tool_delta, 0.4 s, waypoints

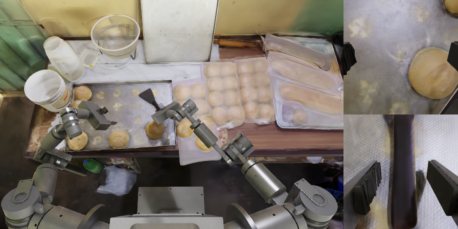R -79 1289 565, -34 81 48, 82 0 57, 47. L -348 1152 463, 35 89 29, 64 -1 -77, 89. Camera 1317, 0 92 38, 100 0 0

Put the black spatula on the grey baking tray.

R502500493500499500499 L500500500500500500499
